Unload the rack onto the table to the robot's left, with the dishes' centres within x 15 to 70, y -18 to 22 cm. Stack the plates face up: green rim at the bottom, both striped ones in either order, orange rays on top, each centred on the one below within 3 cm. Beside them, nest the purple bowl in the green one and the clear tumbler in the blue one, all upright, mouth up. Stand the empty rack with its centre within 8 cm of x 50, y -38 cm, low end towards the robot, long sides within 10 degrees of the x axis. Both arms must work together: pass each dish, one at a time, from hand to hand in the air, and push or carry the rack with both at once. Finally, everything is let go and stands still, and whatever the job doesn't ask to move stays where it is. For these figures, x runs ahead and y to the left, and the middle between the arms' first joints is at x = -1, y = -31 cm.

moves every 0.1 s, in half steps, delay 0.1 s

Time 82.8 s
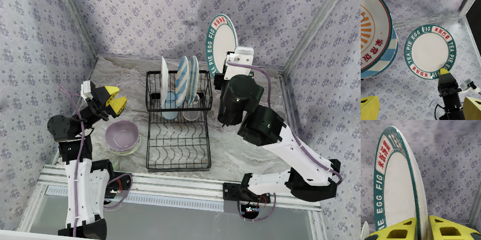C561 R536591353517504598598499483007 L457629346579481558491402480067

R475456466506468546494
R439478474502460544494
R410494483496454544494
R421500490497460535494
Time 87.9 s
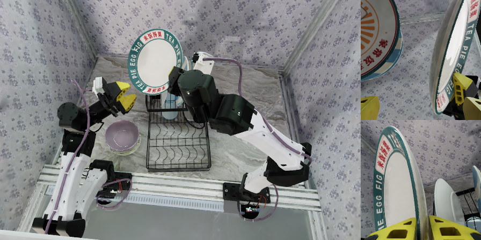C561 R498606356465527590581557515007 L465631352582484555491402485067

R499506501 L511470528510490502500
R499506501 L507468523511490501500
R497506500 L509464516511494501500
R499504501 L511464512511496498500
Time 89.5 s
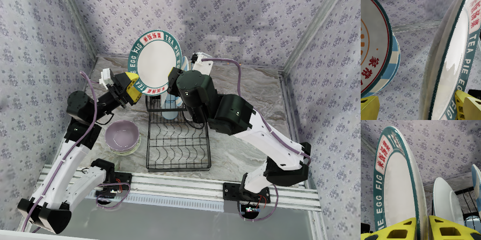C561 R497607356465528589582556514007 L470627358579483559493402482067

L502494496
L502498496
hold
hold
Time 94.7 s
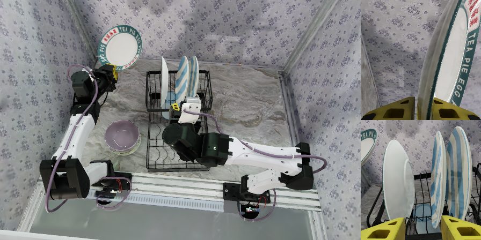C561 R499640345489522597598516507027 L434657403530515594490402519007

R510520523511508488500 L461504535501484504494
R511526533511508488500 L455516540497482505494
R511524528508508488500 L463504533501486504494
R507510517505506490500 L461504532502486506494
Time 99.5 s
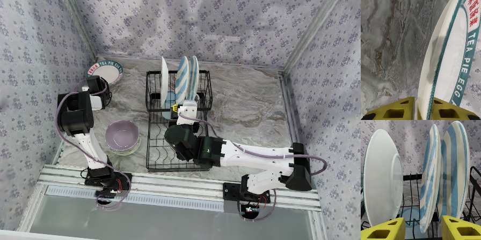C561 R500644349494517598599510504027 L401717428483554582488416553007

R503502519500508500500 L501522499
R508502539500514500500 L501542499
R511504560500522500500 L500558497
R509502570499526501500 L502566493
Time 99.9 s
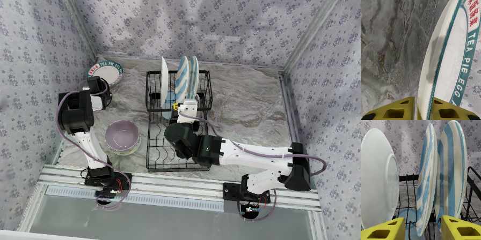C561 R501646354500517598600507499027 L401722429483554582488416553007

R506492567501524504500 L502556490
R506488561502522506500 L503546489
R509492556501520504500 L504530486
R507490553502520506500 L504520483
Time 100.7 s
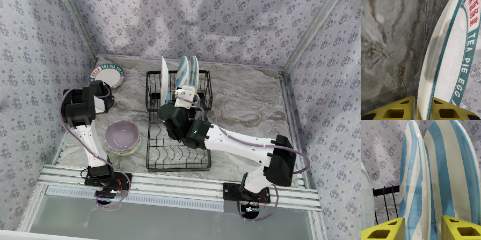C561 R503647367515518597598507484027 L401727430483552584489415551008

R502488511502506506500 L505522479493502501507
R502488511503506503500 L504534475486500499500
R502490509 L506534476485502498500
R502496506 L505530482486502499500
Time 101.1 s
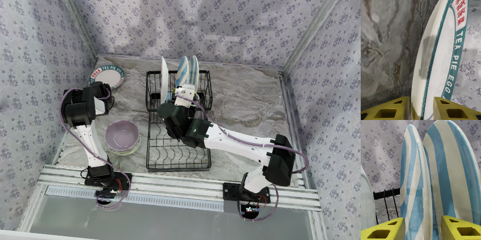C561 R503646368516517597598509482027 L401727430483549585489413548016

R503498503 L504524486487502498500
L504522486489500499500
L502520487489500499500
R503498500500502500473 L509520462489502499500
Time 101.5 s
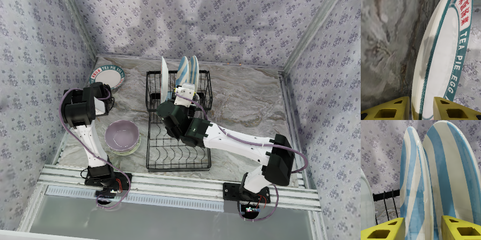C561 R503646368516517597598509482027 L401727429483550585489413549016

R503498500500500500473 L512518436490502498500
R499500499500498500490 L524492431496506496540
R495500497 L532466442502512493540
R495500497 L538460455502518490532
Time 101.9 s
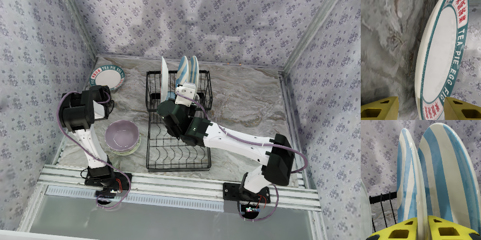C561 R504646369518517597598509480005 L403722422483548586489412547055

R503472497 L551442455506524486512
R509442498 L560404462518530484506
R517404498 L566378460525534483500
R528372499 L570372459528536480500
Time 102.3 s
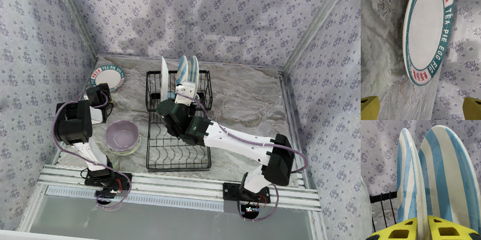C561 R504644369518518597598507481005 L409713415494545589490411544066

R536358498502500506496 L572382452527538479500
R540360494 L573392446524538479500
R542370478503496503496 L573398440524540479500
R540382464503492500496 L573396438524540479500
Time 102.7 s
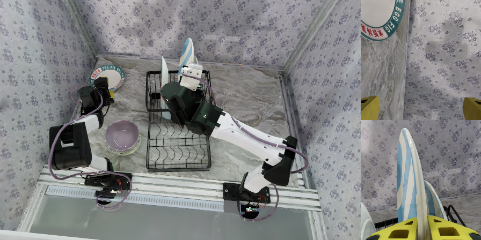C561 R509620369518516597597511480005 L420688407513526596490404527066

R541400432506484498496 L573396432524540482500
R548400401510476499496 L574396429524540482500
R549394390515472514496 L571400423524540484500
R557386396518474529496 L570404422522542486500
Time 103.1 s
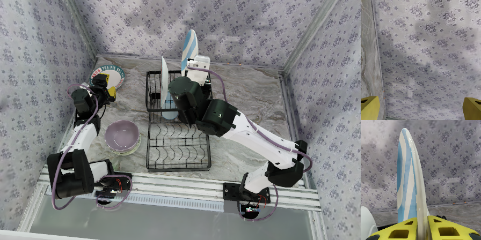C561 R511608358508514599599508491005 L429668395530507595487401512066

R548408436515482538496 L561422427516538488500
R526432469512486540496 L553434434515534490500
R503446489509486543496 L546440438510532491500
R499452490508486539496 L534460457506524492500
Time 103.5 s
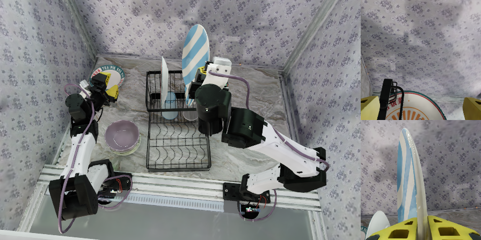C561 R516600351501511599599517497005 L437655384545495589485401502066

R493446493506480546496 L532456455507522493500
R488440495506476551496 L533448449509522495500
R483438499507474556496 L538436437514524495500
R486452499505478544496 L531444451513520497500
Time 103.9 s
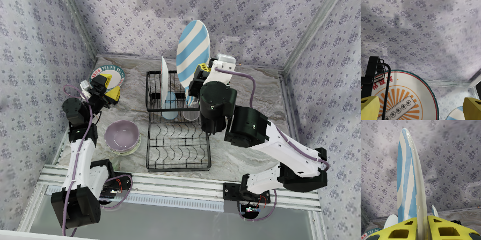C561 R516596351494509599595530503005 L441649377552489585483401498066

R476460503503476543496 L530442449511522498500
R467458505502472544496 L530438444513522499500
R463456509502468547496 L535424431517524498500
R470460503503472540496 L529434442516520499500
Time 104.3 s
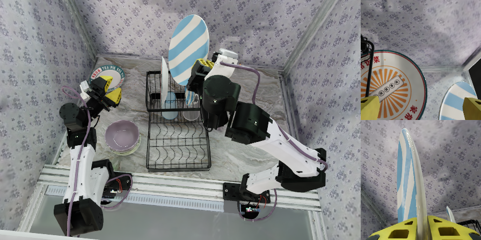C561 R513594354486509599591541509005 L445643369559484579482402493066

R466466504499468538496 L530434441516520499500
R460466509496464538496 L532434437514520501500
R451468517495462539496 L534430427517520501500
R458468507499466535496 L529440439514518501500
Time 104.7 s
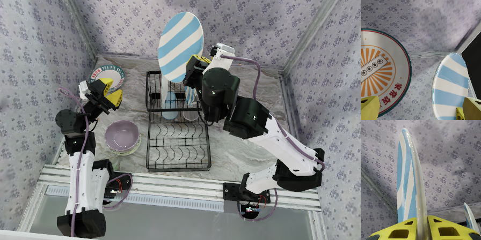C561 R510595358476512596586549515005 L449635360565477573482403485066

R448480511494460535496 L538446461510516502500
R442484516488456535496 L545454484506514500500
R448482517488462535496 L539458492504510499500
R447484512487462533496 L514472506
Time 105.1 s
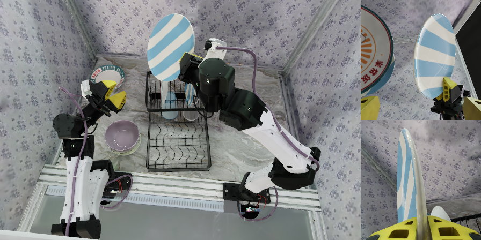C561 R505599364466518592582554520005 L455629353572474564481403482066

R452480503490464533496 L495486515499490499500
R460468501491466535496 L494488514500492500500
R469458498494472535496 L495486510
R473446494499476535496 L497482505
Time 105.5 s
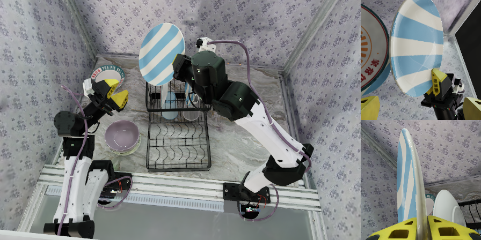C561 R499607370455529584578559522005 L456628354571474565481403482066

R478442490501478534496 L498482504
R479440489504480534496 L499484501
R482438492504482534496 L500490500
R481438493505484533496
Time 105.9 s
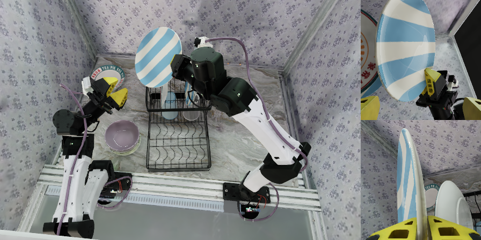C561 R497610371449533580575563522005 L456626354570473566482404481066

R481438493504484531496
R481436493505484530496
R485432489508486530496
R488426487511488530496
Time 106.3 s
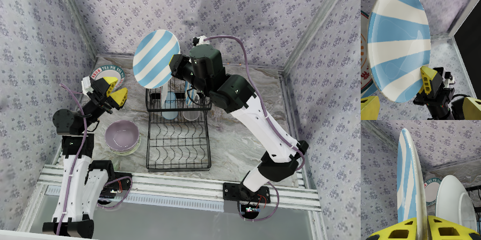C561 R496612373447536576574564520005 L456626355570474566482404481066

R490424485514490531496
R491422487515490529496
R492422488515492529496
R492422488515492529496
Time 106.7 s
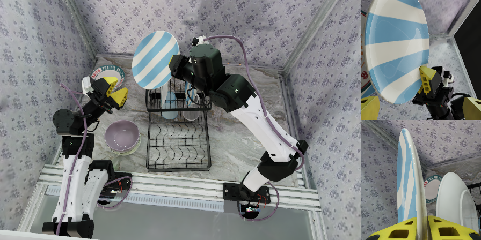C561 R495613373446537575573565521005 L456626355570473566482404481066

R495422488517494528496
R496424490517496525496
R499430493516498524496
R502438493514498519496
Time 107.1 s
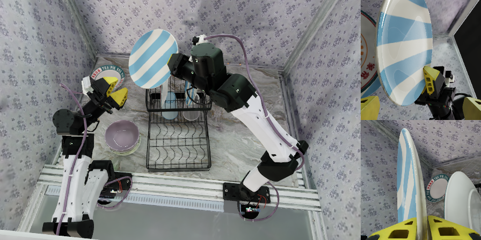C561 R494610372442534574569568523005 L456626355570473566482404481066

R503452495513500515496
R504466496509500510496
R504476496505500506496
R503490497
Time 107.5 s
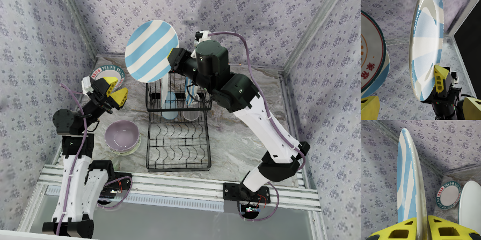C561 R495603371440525576564572527005 L456626355570473566482404481066

hold
R499508501
R499508501
R500508500
R499508501
R499508501
R500508500
R499508501
R499508501
R500508500
R500508500 L514496519499502499500
R500506500 L530494537497502497500
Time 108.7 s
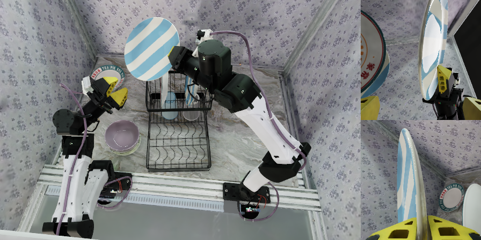C561 R495602371440524576563573527005 L456626355571474566481404481066

R499508501 L526494536
R500506500 L519492539500494497500
R500506500 L512482532506492498500
R499506501 L517474528509492498500
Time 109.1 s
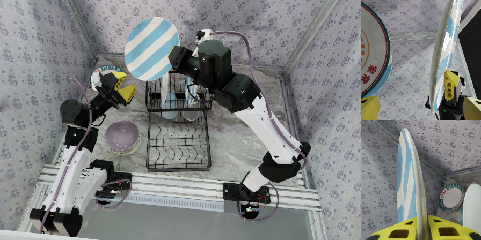C561 R495602371440524576563572527005 L462627361573476564480403487066

R499504501 L516476524509494498500
L510476518511492498500
L505472514511492498500
L505470509513494497500
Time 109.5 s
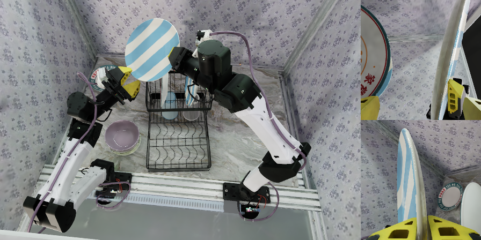C561 R495603371440525576564572527005 L466627365573478565480403489066

L505470509513496497500
L505474506511496498500
L507474507511496498500
L503474503511496498500
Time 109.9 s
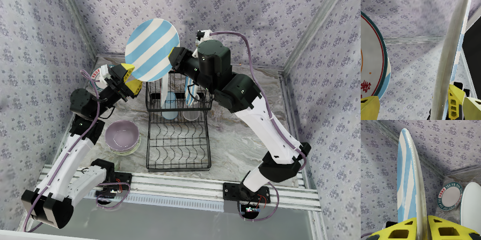C561 R495603371440525576564572527005 L468626367572477565480403488066

L500476500511498498500
L496478496511498498500
R499504501 L496478496511498498500
R499504501 L495478494511498498500
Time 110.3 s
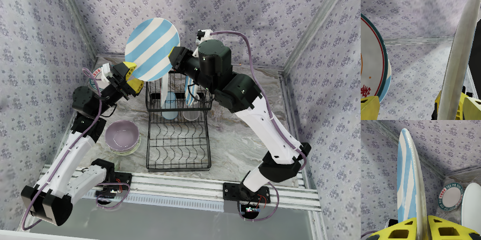C561 R495602371440525576564572527005 L469626369572478566481403488066

R499504501 L496478493511498498500
R499504501 L496480493509498498500
R499504501 L496486496506498498500
R499504501 L498490494
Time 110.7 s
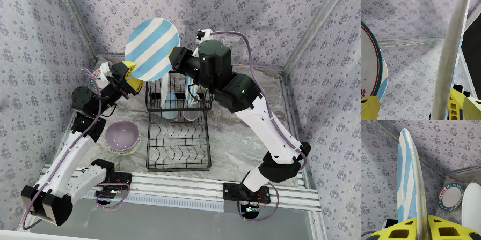C561 R495602371440525576564572527005 L468624368571475566480403484066

R499504501 L499496496
R499504501
R499504501
R499504501
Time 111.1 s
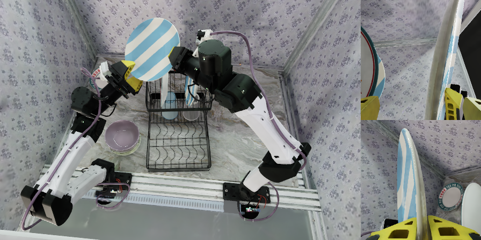C561 R495602371440525576564572527005 L468623368571474566480404484066

R499504501
R499504501
R499504501 L501504501
R499504501 L501504501
R499504501 L501504501
R499504501 L500504503
R499504501 L500504503499500501460
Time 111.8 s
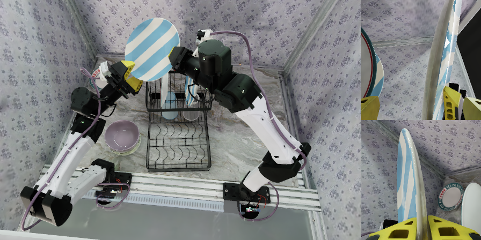C561 R495602371440525576564572527005 L468623368571473565479404483066

R499504501 L500504503499500501460
L500504503499500501460
L500504503499500501472
L501504501499500501483
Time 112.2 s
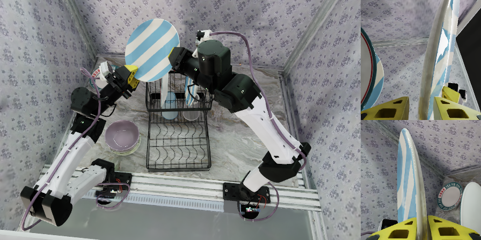C561 R495603371440525576564572527005 L468623368571473565479404483011

L501504501499500501494
L501504501499500501494
L501504501499500501494
L501504501
L501504501
L501504501
L501504501
L501504501
L501504501
L501504501
L501504501
L501504501
L501504501
L501504501
L501504501
hold
R500498500501500501524 L500504500
R500498500501500501524
R500500500501500499517
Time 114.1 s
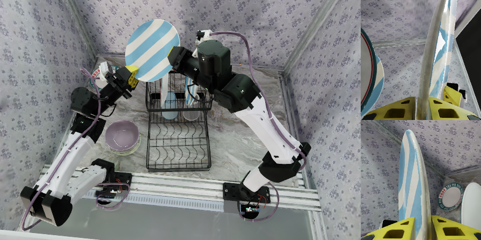C561 R495603371440524576563573527028 L468624368571475566480403484006

R503502497 L499496499
R502502496 L499496499
R503502497 L499496499
R512498484 L499496499
R523494469 L499496499
R538490450 L486498520497492497495
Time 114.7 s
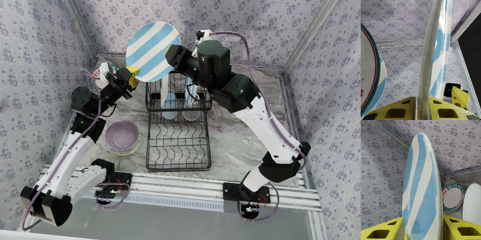C561 R495603371440524576563573527028 L468624368571475566480403485006

R554484431 L472500544492484497495
R552484429 L455504567486474496495
R545492436 L440508583480466496495
R534520459491502490500 L440498574485466495495
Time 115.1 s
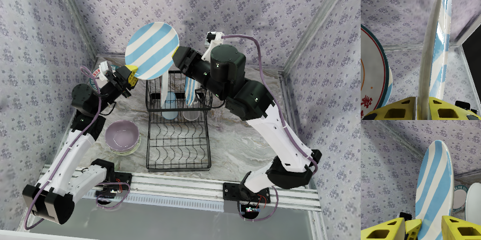C561 R503593360437514576557575533028 L465631377567486573484401495006

R513568488487508477523 L438476560493466493495
R497598503485512465523 L438446547506468492495
R494608505485514462512 L441432545512470492495
R504604502493518458500 L438442547510470494495
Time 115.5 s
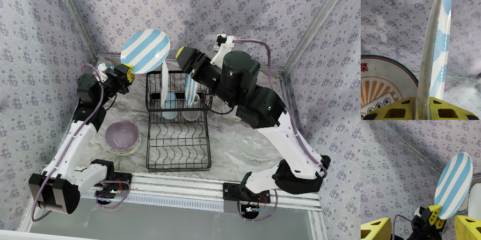C561 R503595358438516577559574532050 L457640389554501584487401510006

R513602499498522456500 L438454550506470495495
R520596496501524456500 L439460549506472498495
R523592496503524455500 L439466549504472499495
R526592496504526453500 L441466548506472500495
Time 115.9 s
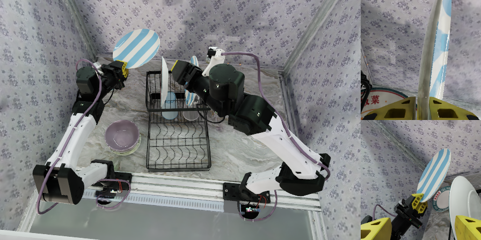C561 R502604356446520582570566529050 L448647398542513590487403521006

R526592496504526453500 L443464548506474500495
R527594495506526452500 L441466548505474503495
R529594493506528452500 L441470548505474503495
R530592492506528452500 L441472548507476505495
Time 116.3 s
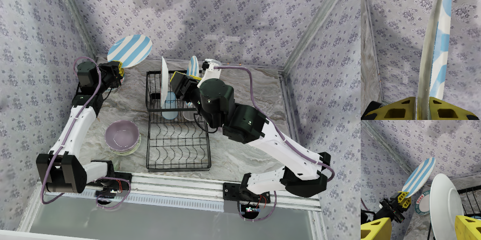C561 R502613354456522587580555526050 L440656406531527591487406532006

R532588491506528452500 L441476548505476506495
R536588489507528451500 L439480549504476507495
R536588487507528451500 L440478550504478507495
R538588485509528450500 L439482549504478507495
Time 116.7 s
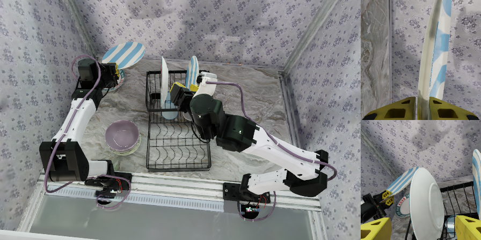C561 R503621352466523591587545521050 L433665411521539589488410542005

R539586484509528450500 L439484549504478510495
R541586483509526450500 L438488550504478510495
R541582483511526450500 L438492550502480511495
R542580481511526450500 L436494552502480511495
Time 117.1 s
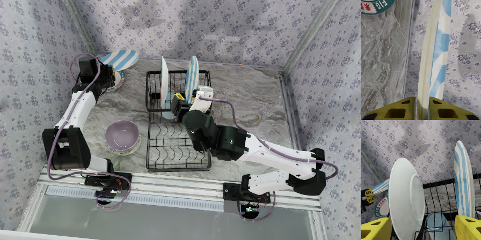C561 R504630349477521595593532515050 L425676416511552585488416553005

R541578483511526450500 L435496550501480510495
R538560488508522455500 L451474544508484509495
R532550503505518461500 L449476542508484509495
R530544516505516463500 L446482545508484509495
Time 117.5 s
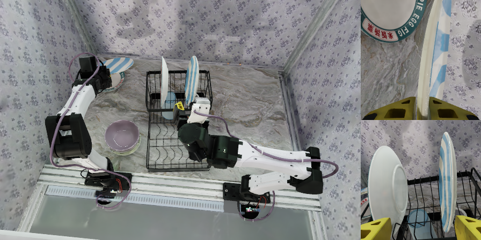C561 R506637346488517598597521509050 L417687419502564577488424563005

R528548526502514463500 L436496552505482512495
R527548521501512465500 L445488546508484509495
R522540513498510467500 L447496542506484510495
R517538504496508469500 L454494541509486510495
